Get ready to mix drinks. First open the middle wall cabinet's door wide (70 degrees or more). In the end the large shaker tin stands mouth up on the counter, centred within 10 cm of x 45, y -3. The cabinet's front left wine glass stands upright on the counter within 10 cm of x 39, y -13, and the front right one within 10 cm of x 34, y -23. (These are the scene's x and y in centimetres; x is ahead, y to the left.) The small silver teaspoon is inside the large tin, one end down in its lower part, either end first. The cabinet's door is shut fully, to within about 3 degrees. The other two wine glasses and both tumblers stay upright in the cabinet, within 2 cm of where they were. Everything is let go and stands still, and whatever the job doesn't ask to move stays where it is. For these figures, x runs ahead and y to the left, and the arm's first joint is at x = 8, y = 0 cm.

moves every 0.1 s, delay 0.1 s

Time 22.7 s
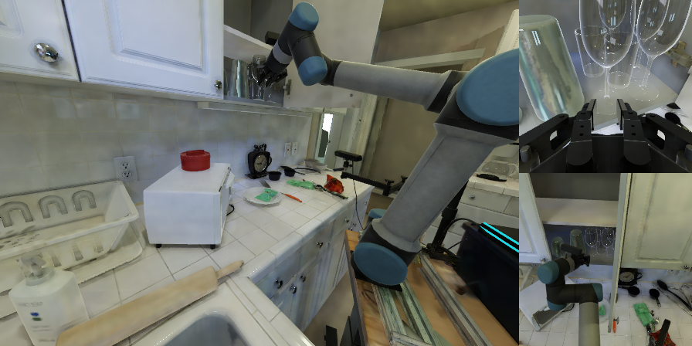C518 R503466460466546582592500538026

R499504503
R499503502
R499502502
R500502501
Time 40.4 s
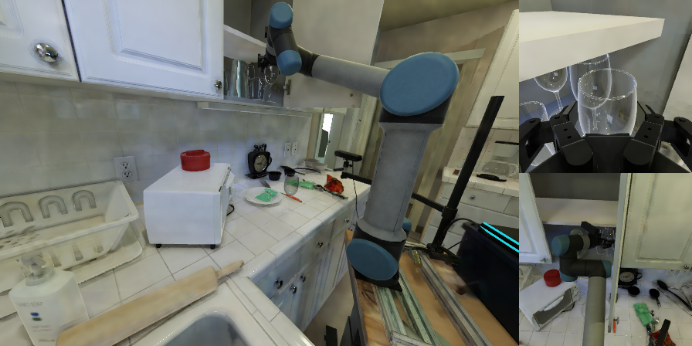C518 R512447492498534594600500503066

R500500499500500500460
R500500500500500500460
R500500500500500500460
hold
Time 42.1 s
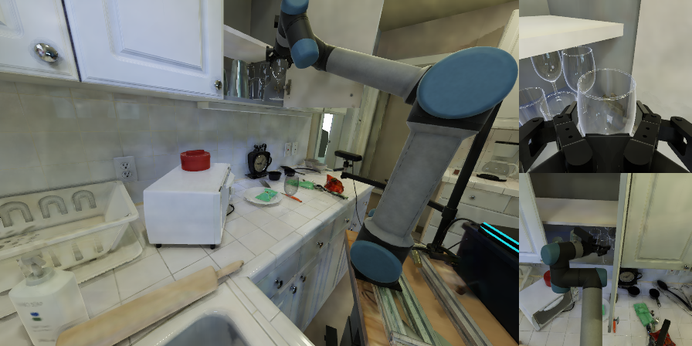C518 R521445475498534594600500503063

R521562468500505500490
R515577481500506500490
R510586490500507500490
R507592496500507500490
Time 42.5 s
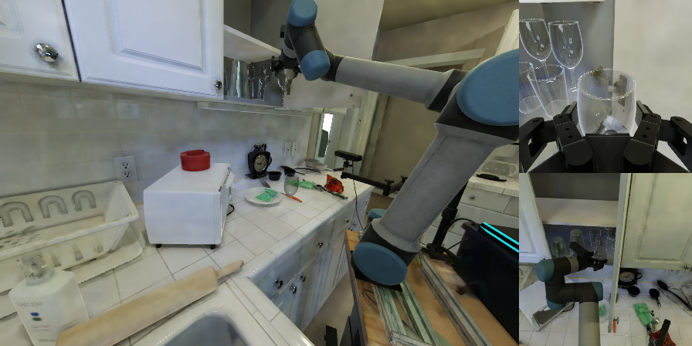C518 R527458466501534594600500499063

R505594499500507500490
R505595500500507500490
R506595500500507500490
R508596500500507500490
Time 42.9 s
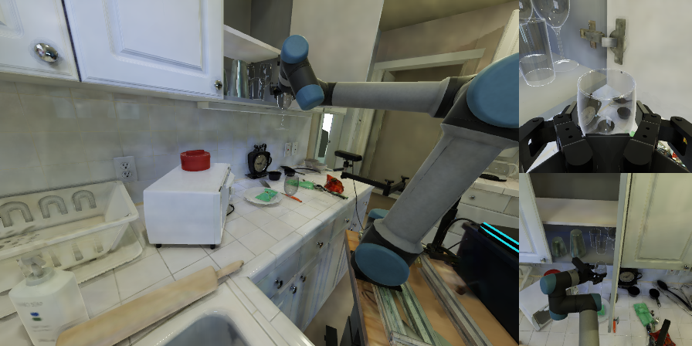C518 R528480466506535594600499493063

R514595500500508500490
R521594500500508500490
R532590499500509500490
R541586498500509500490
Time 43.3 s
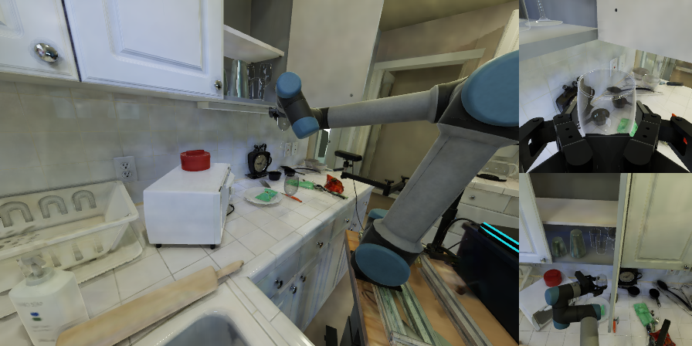C518 R531503466512535593599499487063

R553579497500510500490
R562573496501510500490
R572563495501511501490
R579556495501511501490
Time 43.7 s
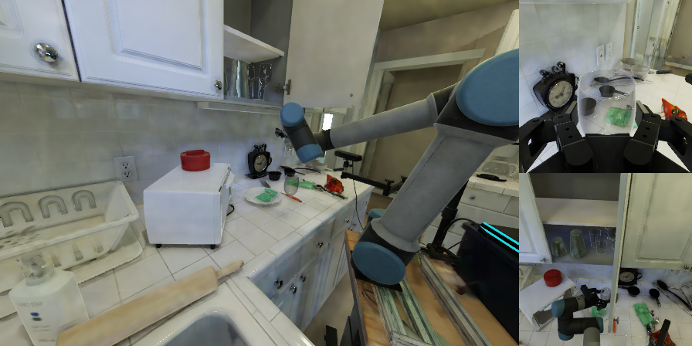C518 R542523465519535592598499480063

R583551494500511501490
R585548494500511500490
R580550494500510500490
R574553494500509500490
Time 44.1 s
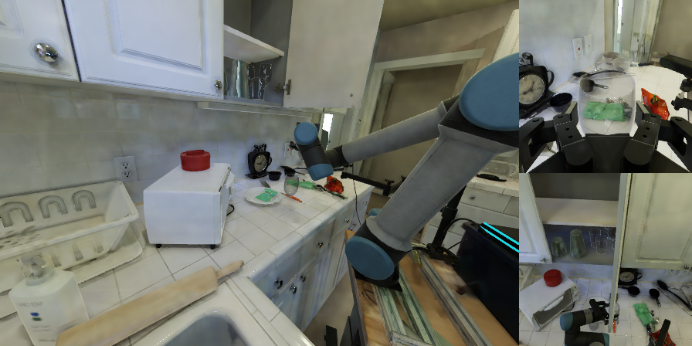C518 R562536464527534590596500471063

R560556495500507500490
R547557496500505500490
R533555497500504500490
R523553498
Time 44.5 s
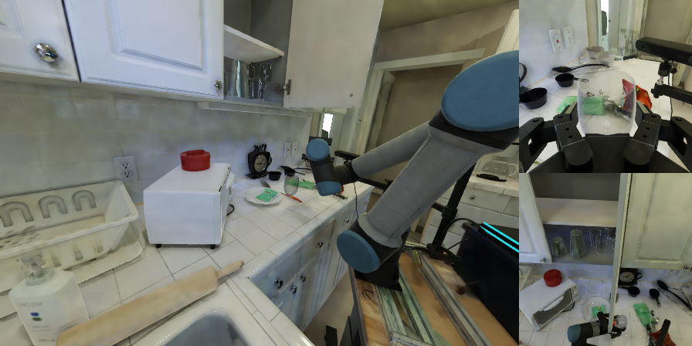C518 R577549463533535588594499465063

R514546498
R508540499
R504528499
R502518500
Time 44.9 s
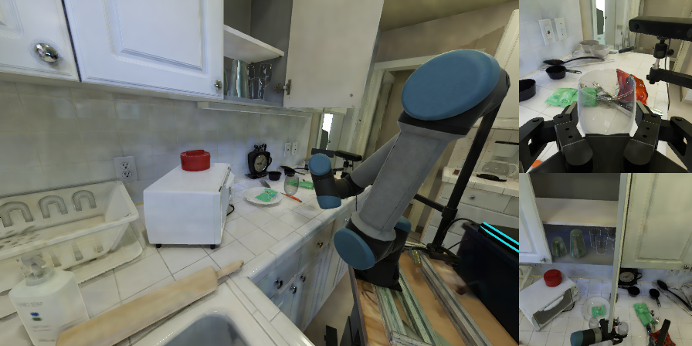C518 R581560463535534587593499463063

R501510500
R501505501
R501502501
hold
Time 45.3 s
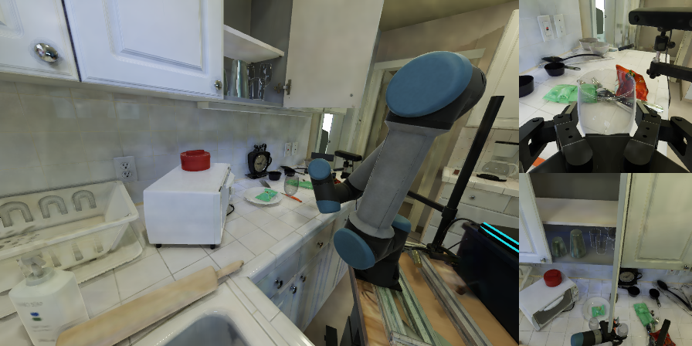C518 R582564463535534587593499463063

hold
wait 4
R500505500
R500510500
R500514500
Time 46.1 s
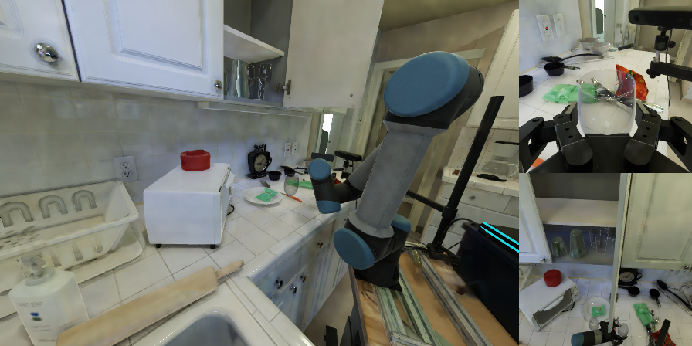C518 R582564463535535587593499463063

R500517500
R500516500
R500514500
R500511499
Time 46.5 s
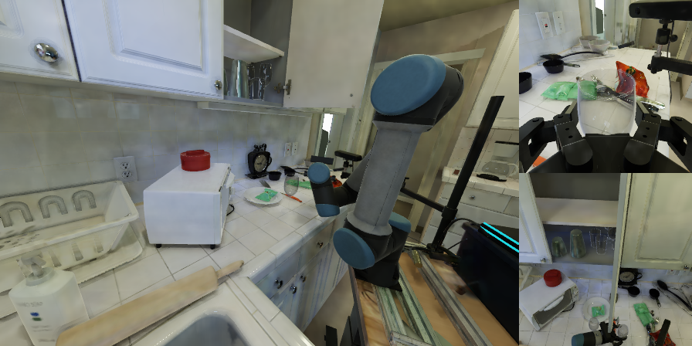C518 R582568463535535587593499463063

R500509499
R500506499
R500504500
R500502500
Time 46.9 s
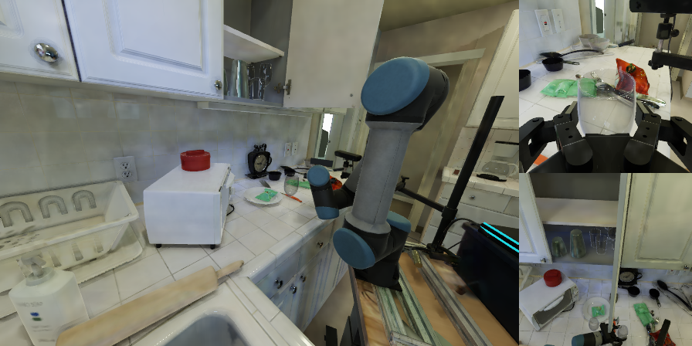C518 R582570463535535587593499463063

hold
hold
hold
R500500500500500500522
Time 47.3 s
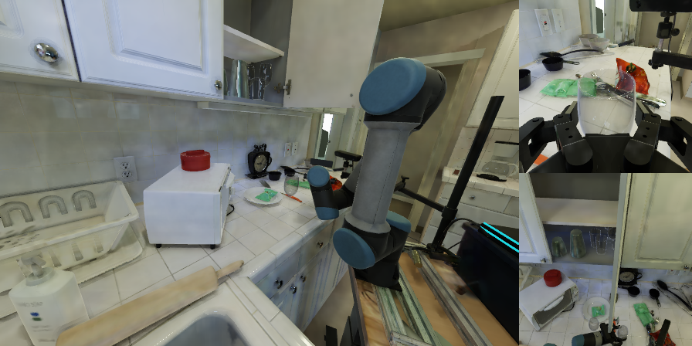C518 R582570463535535587593499463063

R500499500500500500522
R500499500500500500522
R500499500500500500522
R499490499500500500518
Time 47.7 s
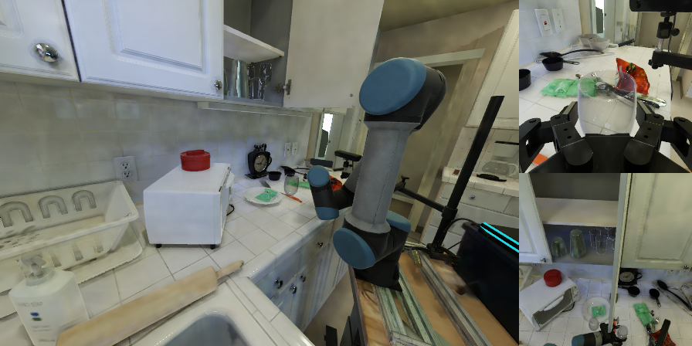C518 R582570463535535587593499463075

R498481498
R495467496501499500500
R491454494
R480444492502497500500
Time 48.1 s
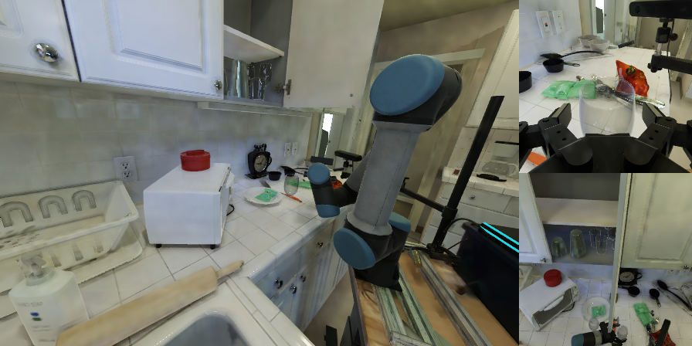C518 R581567463535535587593499463085

R470436490502495500500
R457433487503493500500
R447432485504491499500
R440432484505490499500
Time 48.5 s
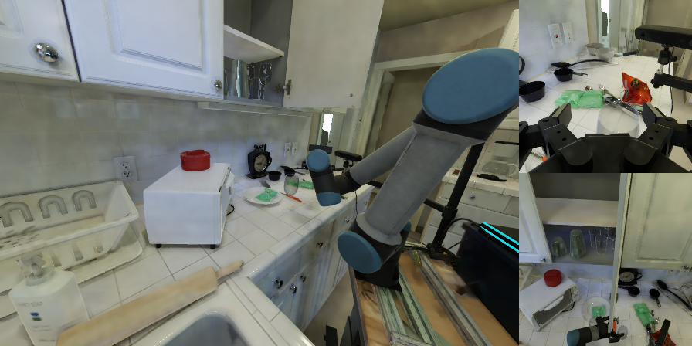C518 R575553461532533589594500467085

R436432483505489499500
R434432484506489499500
R433432484507488500500
R433431484509486501500
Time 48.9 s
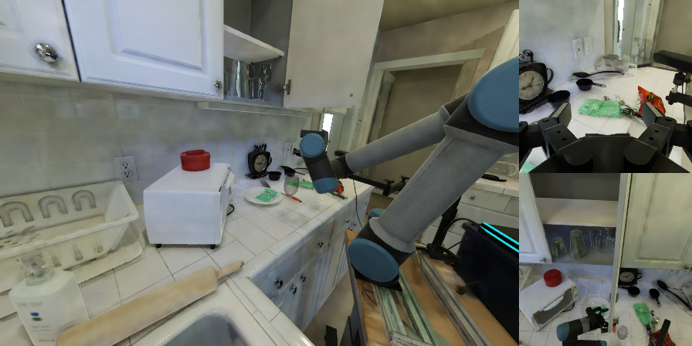C518 R560537457524529593597500475085

R433430485510485501500
R433430486512482502500
R434429487514481502500
R435428488517479503500
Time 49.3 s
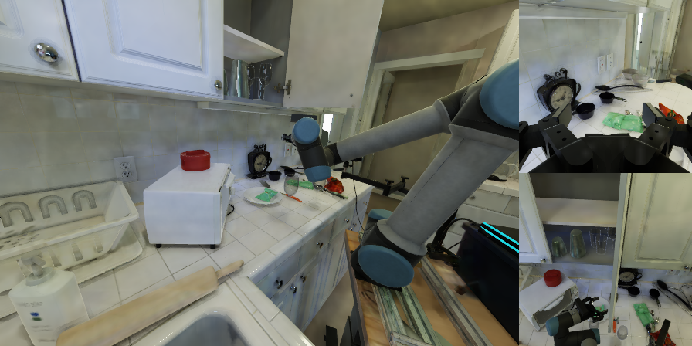C518 R544521453512522597599502487085

R435427489519477504500
R436426490522475505500
R437426491523474506500
R439426491525473507500
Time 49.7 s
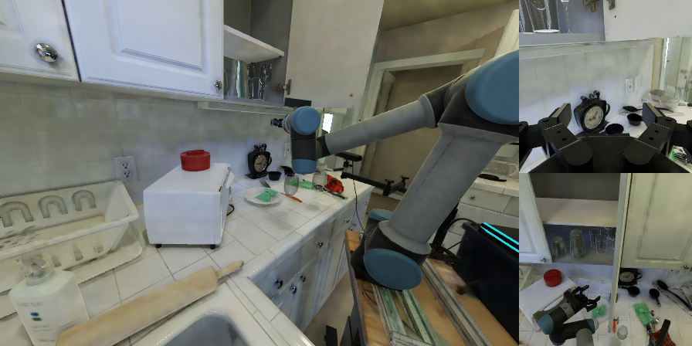C518 R529504451493508599600506507085

R440427491526472507500
R442427491527472508500
R443427492527471508500
R444428492527472508500
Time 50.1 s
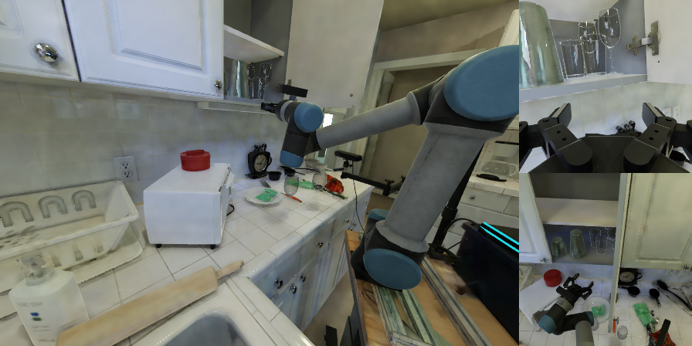C518 R514487449470486595595508531085

R444428492527472507500
R447435495524474506500
R450441498522477506500
R457453505517482504500
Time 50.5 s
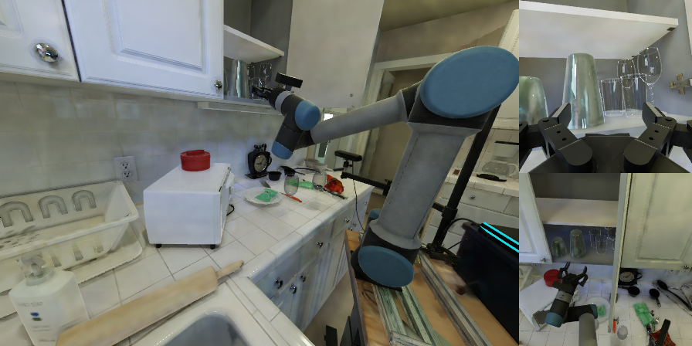C518 R501470447452465580585505553085

R462464512512487503500
R469475516508492502500
R475483518505495502500
R482490514502497501500
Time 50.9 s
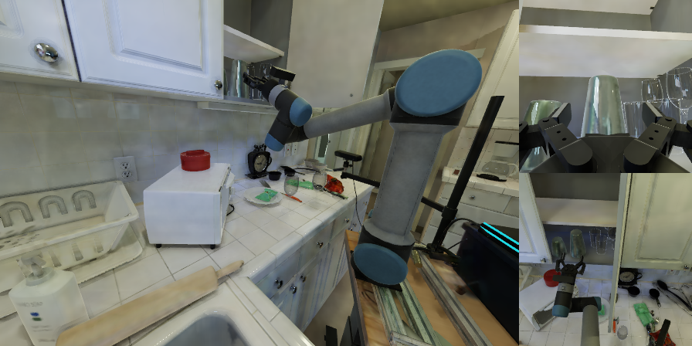C518 R492460449443455569577500564085

R489494510
R494497506
R496498503
R498499502
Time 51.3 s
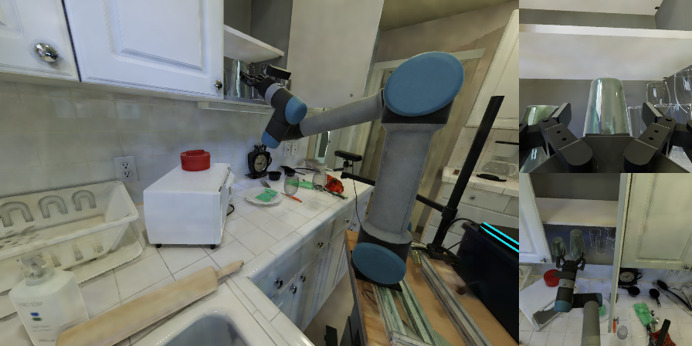C518 R489459452442453567576500565085

R498499501
hold
hold
hold
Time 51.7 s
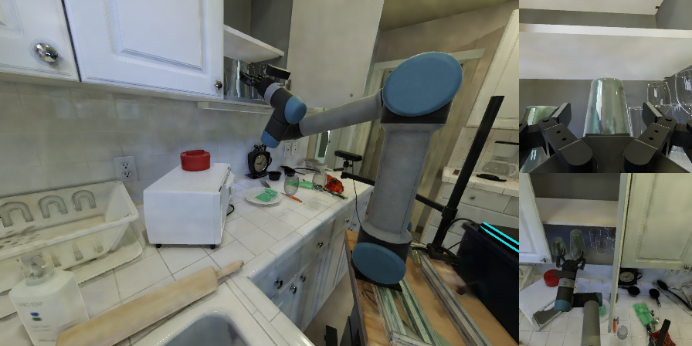C518 R488458452442454567576500565085

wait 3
R495499506
R490498512
R483496520
R478495526
R476494529
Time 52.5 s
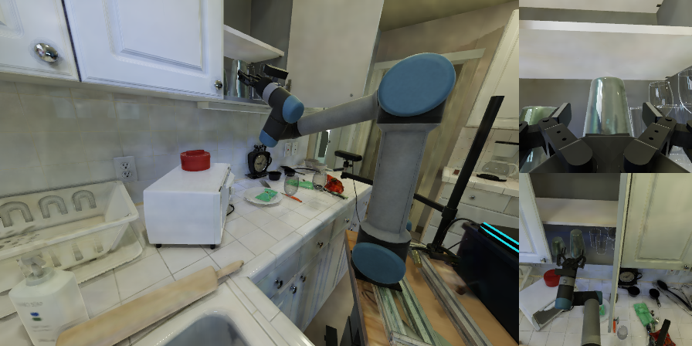C518 R486458454442454567576500565085

R475493530
R476493530
R477494529
R481495525
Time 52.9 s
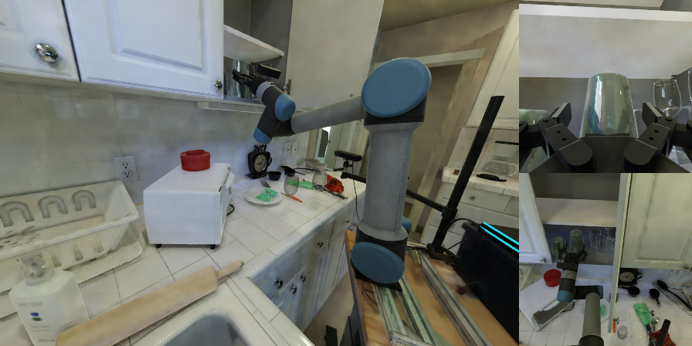C518 R480456461442454567576500565085

R484496520
R489497514
R493498509
R497499505
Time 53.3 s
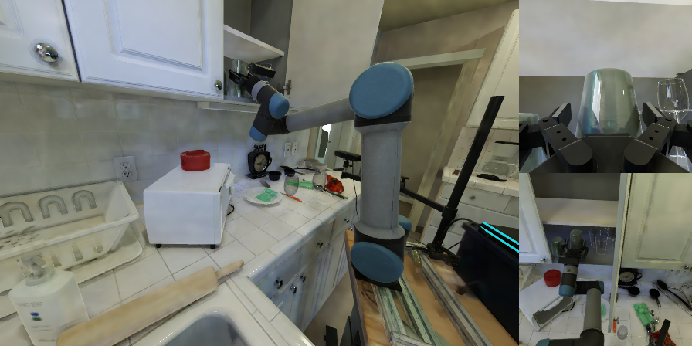C518 R476455466442454567576500565085

R499500503
hold
hold
hold
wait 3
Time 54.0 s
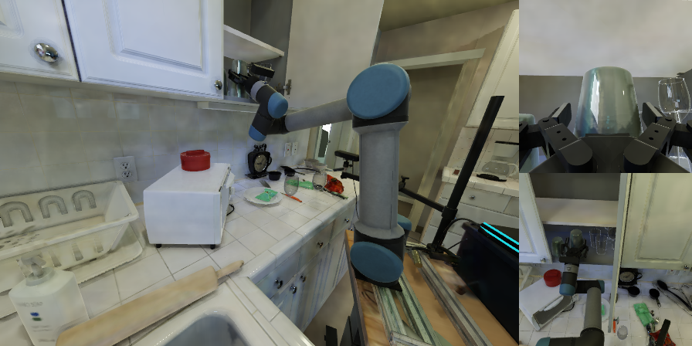C518 R475455467442454567576500565085

R500500499500500500460
R500500499500500500460
R500500499500500500460
hold
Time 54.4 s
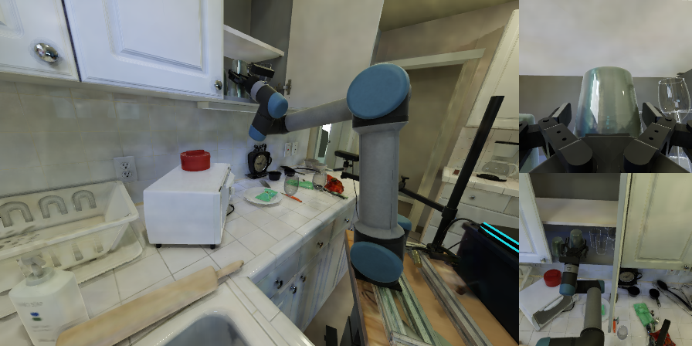C518 R475455467442454567576500565077

R500500499500500500460
R500500500500500500460
R500500500500500500460
R500500500500500500460
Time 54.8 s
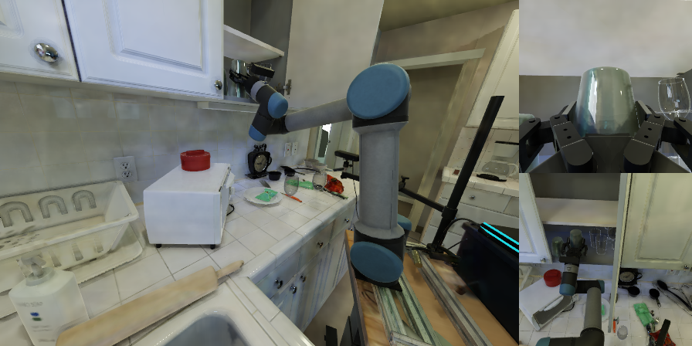C518 R475455467442454567576500565067

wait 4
R500495499
R501490498
R510488486
R520487475
R533487459
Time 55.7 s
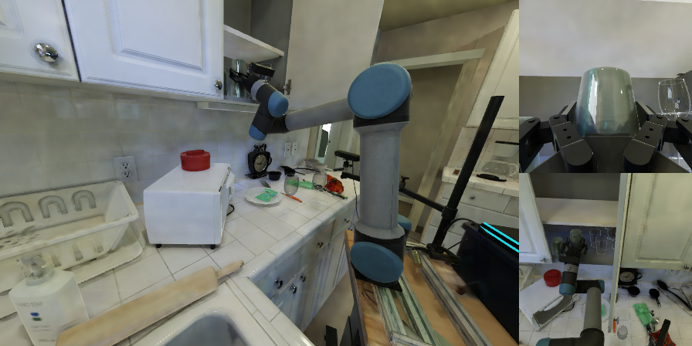C518 R476454467442454567576500565067

R543490447
R551491438
R555493433
R555504433504501495490
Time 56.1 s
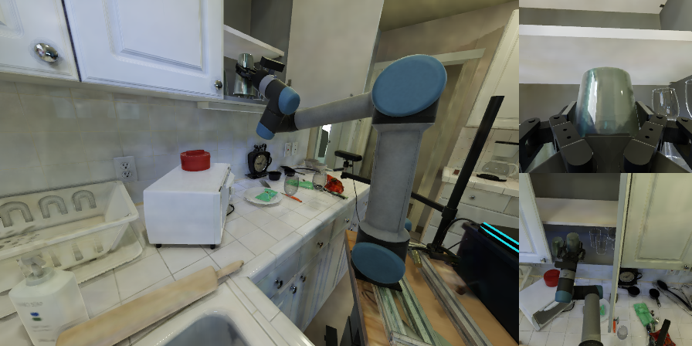C518 R485451455442454567576500565067

R554515434507502490490
R543538446514503479490
R534557458519505469490
R523575470524506461490
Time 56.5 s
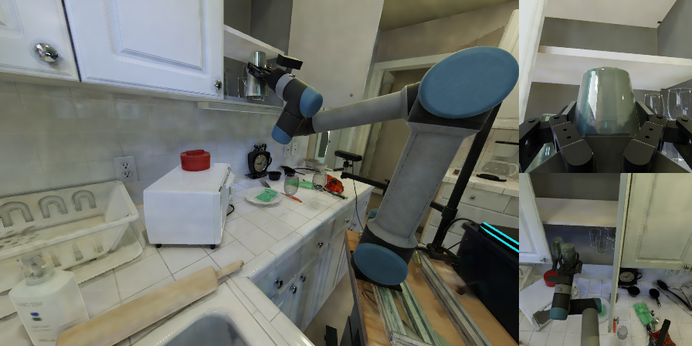C518 R497455440439455566576490564067

R516586480527506455490
R511593486530507452490
R509597489531507451490
R508599490532506449490
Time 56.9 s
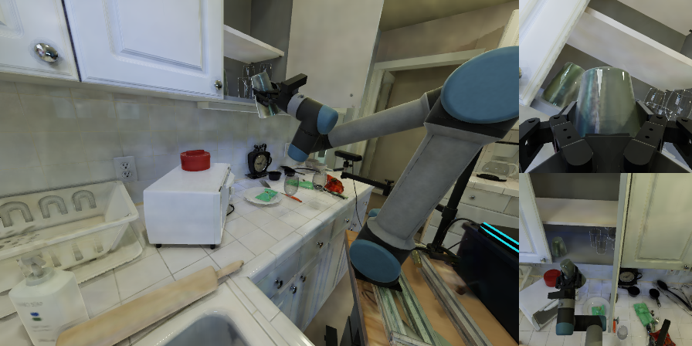C518 R501474435428465561569451554067

R507600490533505448490
R508599489535504446490
R508599489537503444490
R508596488538501443490
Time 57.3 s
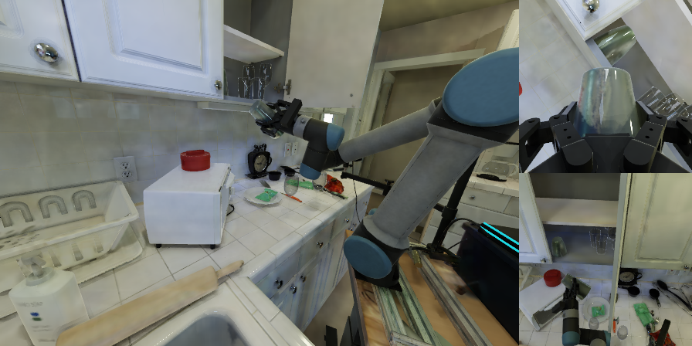C518 R503498433420482557541415532067

R508594488539500442490
R509589487539498442490
R509586487539496442490
R509581486539494442490
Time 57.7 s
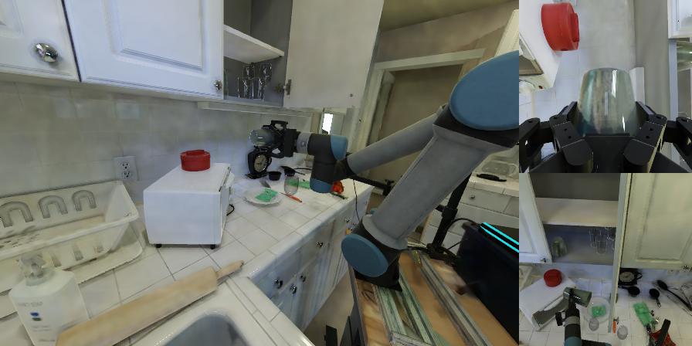C518 R505521430417504556496400500067

R509577485539493442490
R510573485539492442490
R510571485539491441490
R510570485539491441490
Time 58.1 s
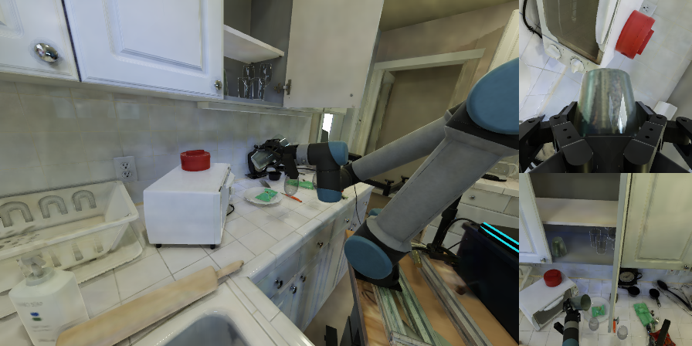C518 R507540427421525556452418468067

R510570485539490441490
R510572486536491446490
R509574487532492450490
R507574490525494461490
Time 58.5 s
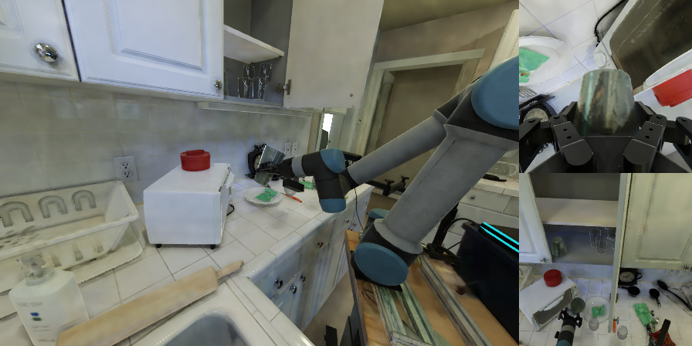C518 R509557423433541562426463444067

R506573492519495470490
R504568494513497481490
R503563496508498488490
R502553498505499494490
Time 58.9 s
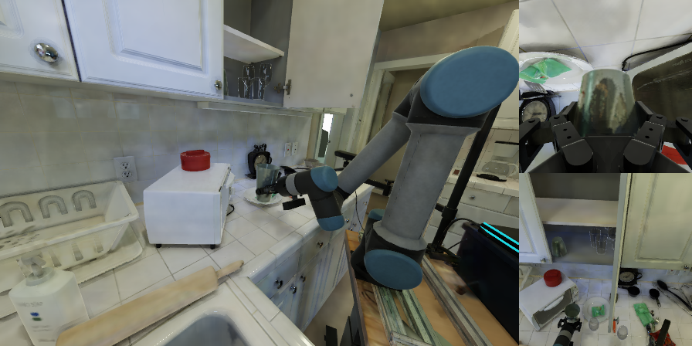C518 R510574421442547567423495437067

R502545499502499497490
R501531499
R501519500
R500510500
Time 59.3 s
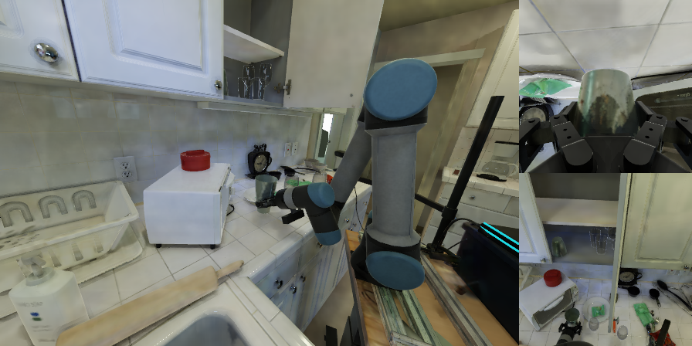C518 R511586421444547568423500436067

R500505500
R500502501
hold
hold
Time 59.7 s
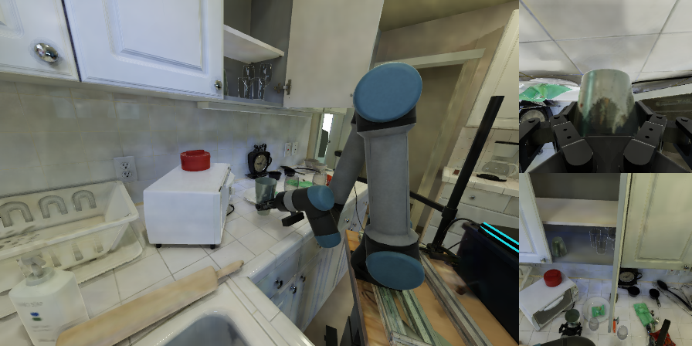C518 R511587421444547568423500436067

hold
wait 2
R500505500
R500510500
R500514499
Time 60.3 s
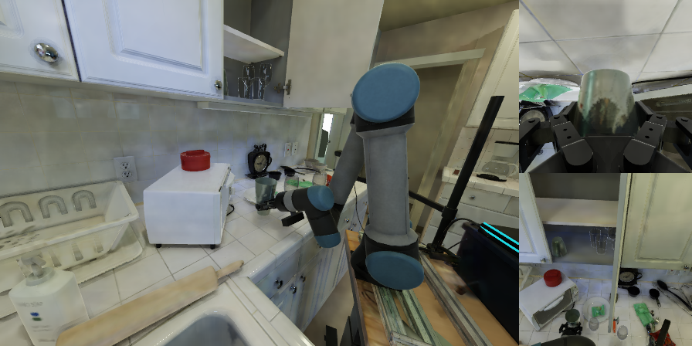C518 R511588421443547568423500436067

R500516499
R500515499
R500514499
R500511499
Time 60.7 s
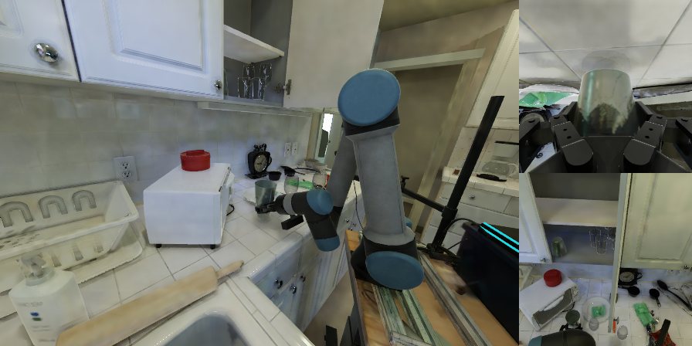C518 R511591421443547568423500436067

R500509499
R500506499
R500504499
R500502499
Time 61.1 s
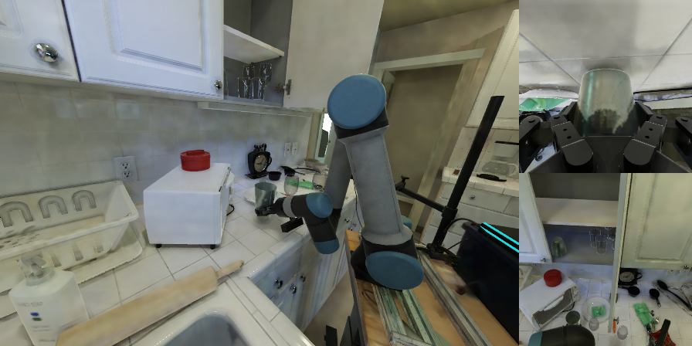C518 R511594421443547568423500436067

hold
hold
hold
R500500499500500500518
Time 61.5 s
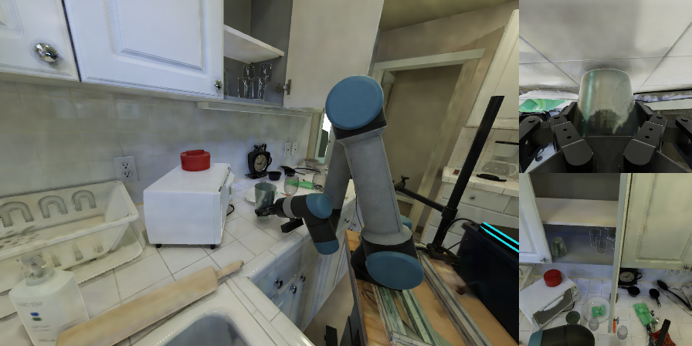C518 R511594421443547568423500436067

R500500499500500500518
R501500499500500500518
R501500499500500500518
R506496493500501500514
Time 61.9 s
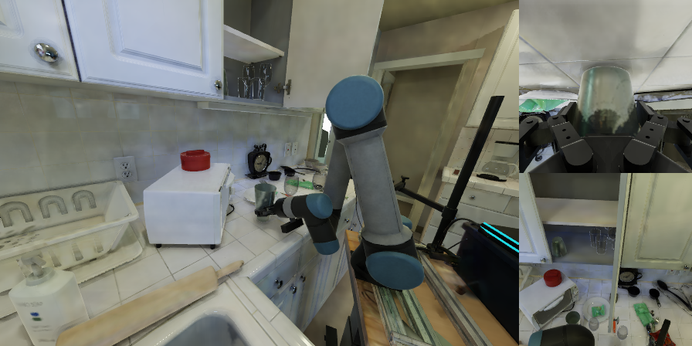C518 R511594421443547568423500436078

R511492487
R520485476500502499500
R527479467499503499500
R529469464498505504460
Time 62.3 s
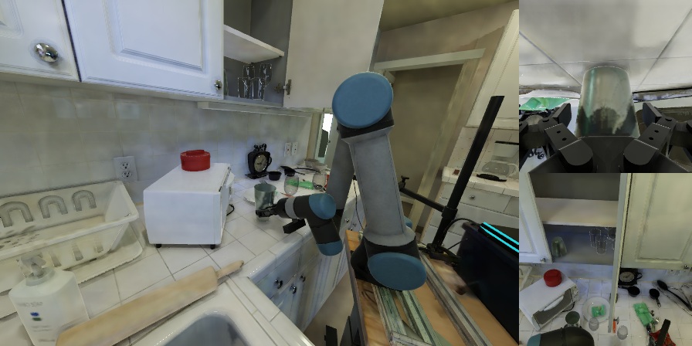C518 R513592418444547568423500437085

R529461463498506510460
R521446473496510524460
R513434482495513536490
R507425493494515547460
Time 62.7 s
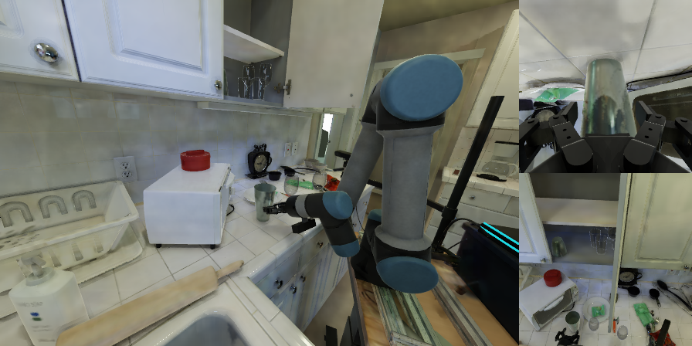C518 R520583410444544570420492441062

R502419501492517554460
R504417511490516558460
R506416518488514560460
R513419528484511561469
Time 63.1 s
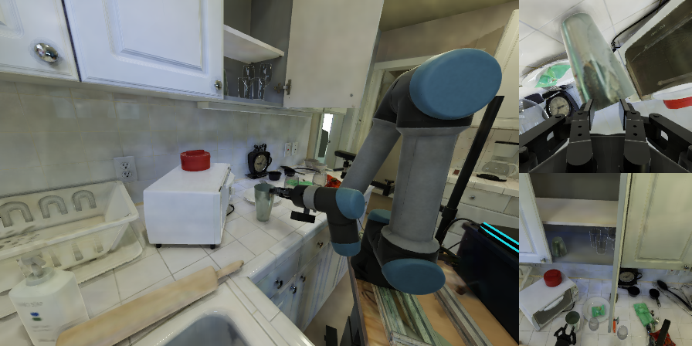C518 R521565409440524576423456453024

R519421535482508561484
R526425543480505561495
R531427549478502561500
R535430552477500560500
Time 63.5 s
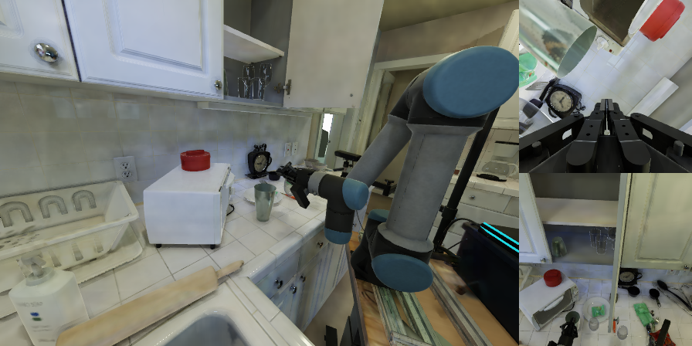C518 R524546417439505579453417469001

R538431554477499560500
R539433554477498559500
R539434554477498559499
R540436554477496559499
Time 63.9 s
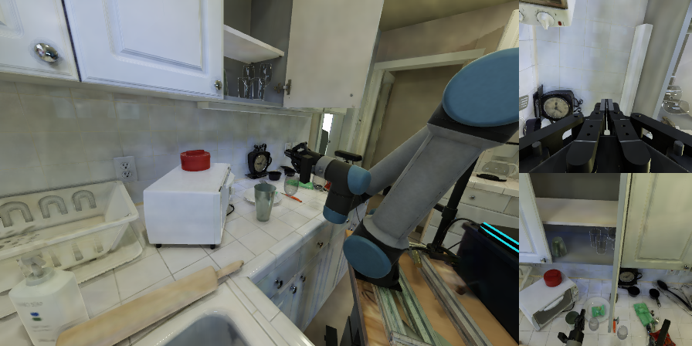C518 R533529430440490579501401488001

R541437553477495559499
R543439551479491559499
R545442548481488559499
R546448541485483556499
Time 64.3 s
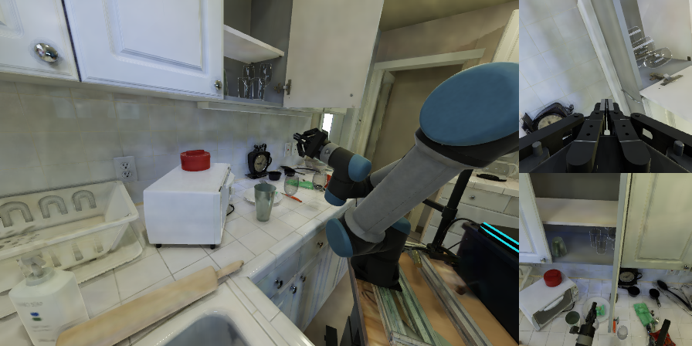C518 R542514443446476581549413508001

R537461530490485544499
R538465526493482542499
R530476519495485532499
R533479517498482533499
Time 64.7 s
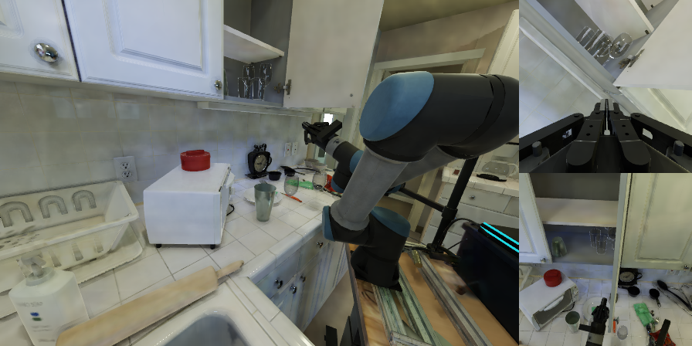C518 R552503451449462577577441523001

R527486513499484526499
R533484512501480531499
R539483512503476536499
R545481512504472541499
